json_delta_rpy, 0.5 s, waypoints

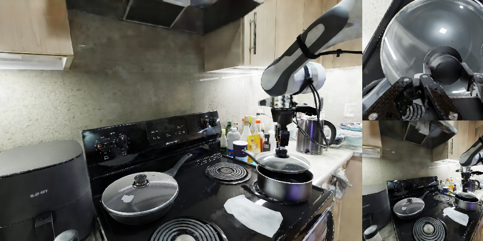R 464 -234 159, 1 -1 -100, -59 81 -1, 42. Camera 146 448 409, 81 -56 -17, -58 -81 -6

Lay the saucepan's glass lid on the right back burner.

{"arm": {"position": {"x": 205.3, "y": 52.5, "z": 20.4}, "rotation": {"roll": 0.6, "pitch": 0.8, "yaw": -8.5}, "grip": 0.02}}
